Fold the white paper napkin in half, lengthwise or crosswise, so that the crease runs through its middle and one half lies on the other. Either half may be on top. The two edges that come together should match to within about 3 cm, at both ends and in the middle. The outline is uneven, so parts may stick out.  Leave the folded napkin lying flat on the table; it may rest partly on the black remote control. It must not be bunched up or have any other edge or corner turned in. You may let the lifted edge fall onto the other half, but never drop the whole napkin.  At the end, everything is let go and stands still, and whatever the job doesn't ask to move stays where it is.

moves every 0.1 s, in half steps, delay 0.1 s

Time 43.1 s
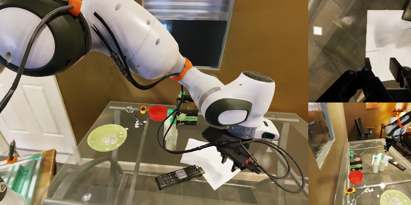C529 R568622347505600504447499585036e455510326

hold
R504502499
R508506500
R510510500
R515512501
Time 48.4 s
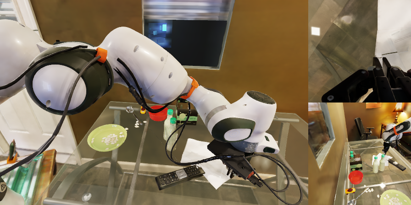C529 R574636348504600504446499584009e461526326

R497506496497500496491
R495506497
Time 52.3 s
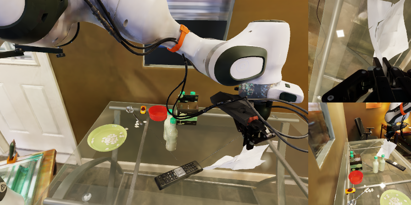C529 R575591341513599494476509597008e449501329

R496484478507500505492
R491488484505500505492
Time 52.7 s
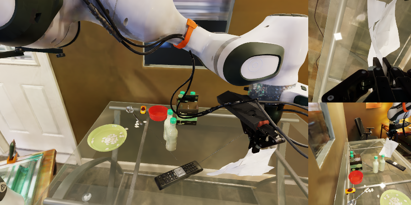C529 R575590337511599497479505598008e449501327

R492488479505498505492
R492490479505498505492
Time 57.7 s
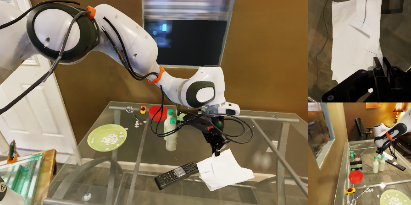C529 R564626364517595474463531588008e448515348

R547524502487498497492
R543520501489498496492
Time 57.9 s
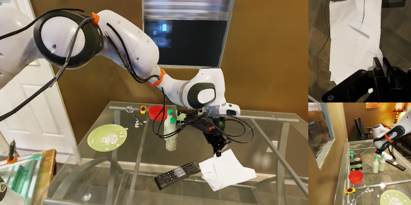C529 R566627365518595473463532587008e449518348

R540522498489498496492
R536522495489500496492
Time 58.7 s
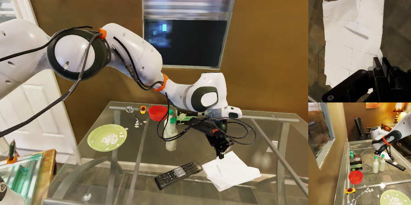C529 R570631366518594471462534586008e452525349

R519506494493500497492
R518506496493500497492
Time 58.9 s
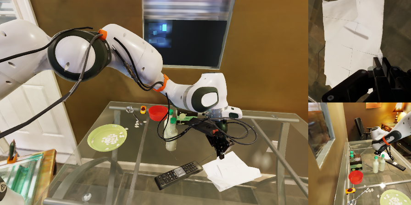C529 R570632366518594470462535586008e452526349

R518504498495500497492
R517500505
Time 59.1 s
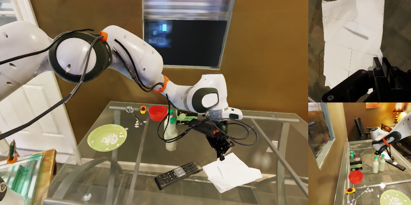C529 R571633365518593469461536585008e453527349

R514494507
R510490508
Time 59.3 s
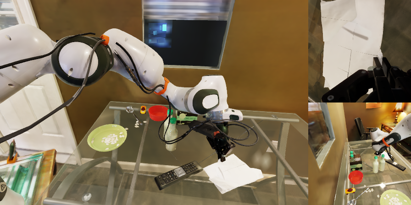C529 R571634364518593468461537585008e453528348

R504490507
R501494504
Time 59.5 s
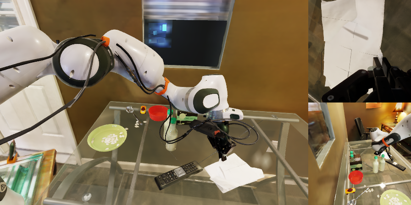C529 R573633365519593468462537585008e453529348

hold
R496500499
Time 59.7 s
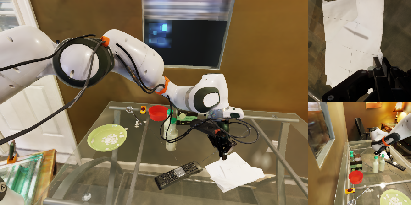C529 R573632365520593468462537585008e453529348

R496502499
R496502499
R496502501
R496502501
R496500501
R496500499
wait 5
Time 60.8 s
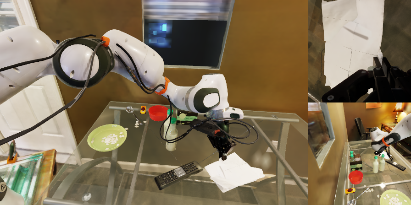C529 R573633365519593468462537585008e453529348

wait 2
R498496500500500500518
R498496500500500500518
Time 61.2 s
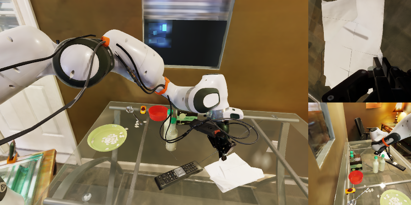C529 R573633365519593468462537585009e453529348

R498496500500500500517
R498498502500500500507
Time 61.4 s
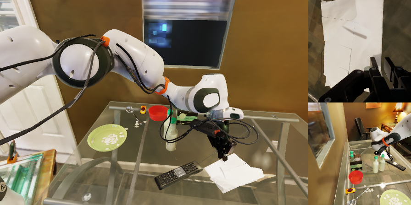C529 R573633365519593468462537585023e453529348

R500498502
hold
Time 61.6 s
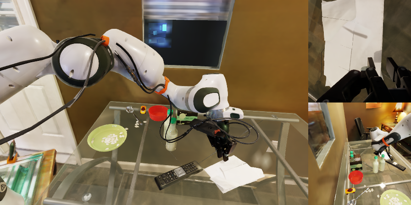C529 R573632365519593468462537585026e453529348

hold
hold
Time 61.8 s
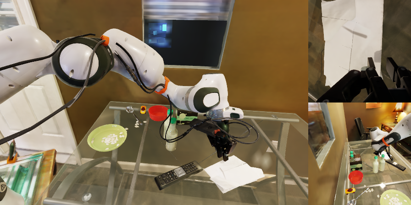C529 R573632365519593468462537585026e453529348

hold
hold
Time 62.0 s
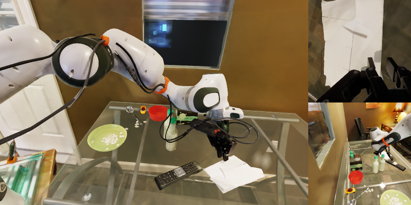C529 R573632365519593468462537585026e453529348

hold
R495482505
R492462510502500502500
R485438507507500503500
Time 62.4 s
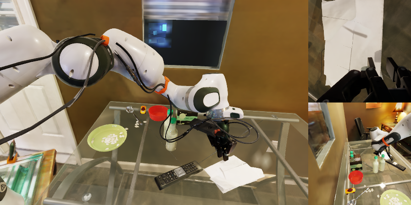C529 R573632366520593468462537585026e453528348

R476418503509500506500
R465404491514500509500
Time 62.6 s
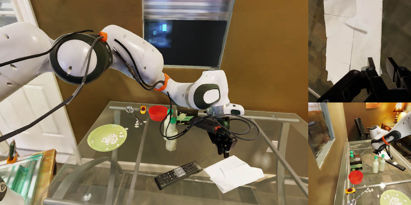C529 R573629367520593469462537585026e453527348

R460396484518498510500
R454392477523498514500
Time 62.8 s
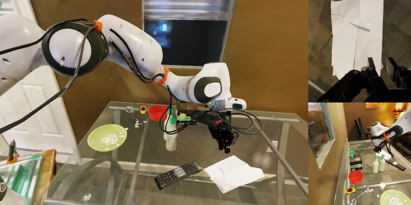C529 R572620366520594471463534586026e451520347

R450392476528498515500
R458426482521498514500
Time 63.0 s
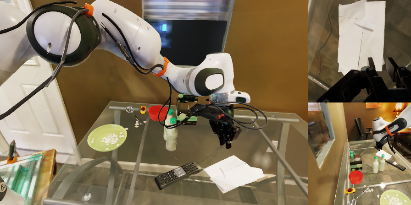C529 R570612365518595475462530588026e449513344

R465458491517498511500
R475490499510498508500
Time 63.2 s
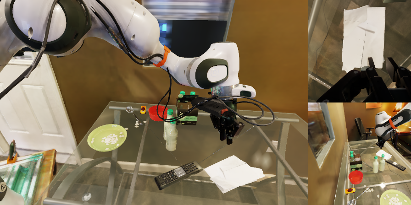C529 R568605363516597479462525589026e447507341

R483508506507498507500
R489512506507498505500
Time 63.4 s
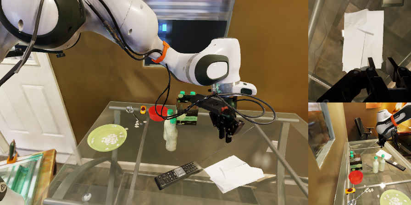C529 R567604362515597480461524589026e446505340

R495508503507500503500
hold
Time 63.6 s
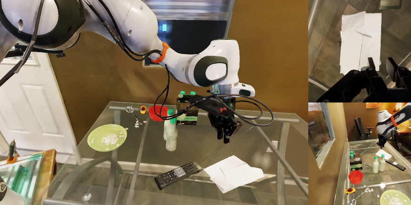C529 R565605363514597481461522589026e446505340

R504498499
R506496499
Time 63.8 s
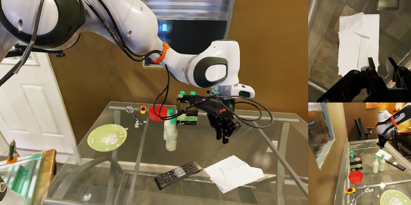C529 R565605363513598483461521589026e446505340

R506496499
R506498499
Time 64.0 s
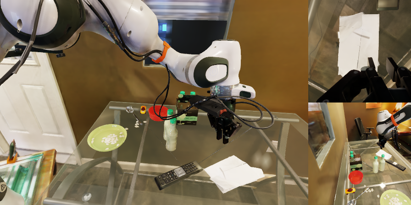C529 R565605363513598483461520590026e446504340

R504500499
R504502499
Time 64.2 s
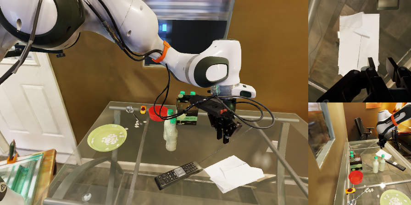C529 R565605363513598484461520590026e446504340

hold
hold
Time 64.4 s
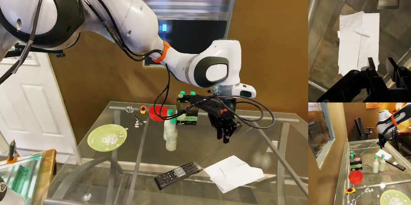C529 R565605363513598484461520590026e446504340

hold
hold
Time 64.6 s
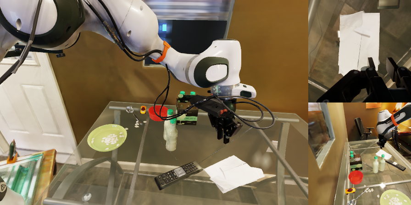C529 R566605363513598484461520590026e446504340

hold
hold
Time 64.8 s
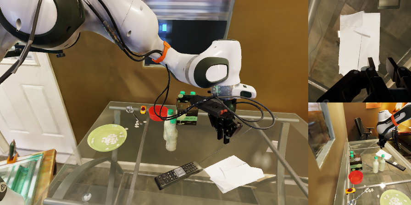C529 R566605363513598484461520590026e446504340

hold
hold
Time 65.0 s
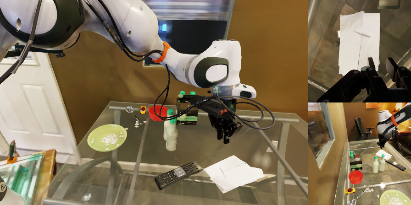C529 R566605363513598484461520590026e446504340

hold
hold
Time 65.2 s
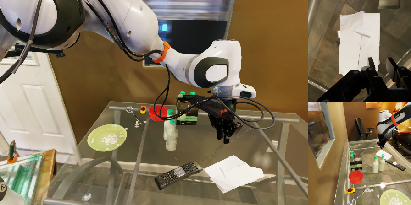C529 R566605363513598484461520590026e446504340

hold
hold
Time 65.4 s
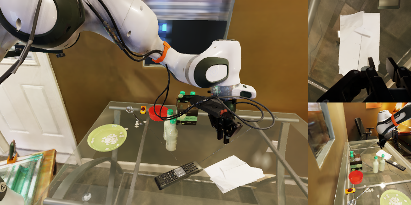C529 R566605363513598484461520590026e446504340

hold
hold
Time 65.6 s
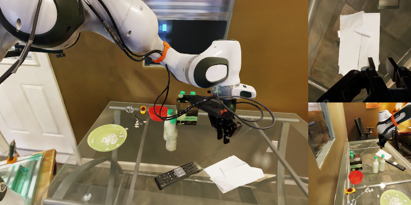C529 R566605363513598484461520590026e446504340

hold
hold
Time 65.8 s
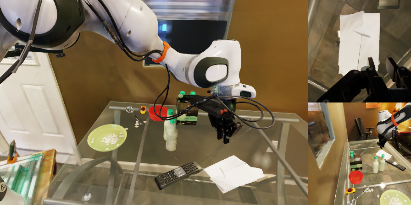C529 R566605363513598484461521590026e446504340

done
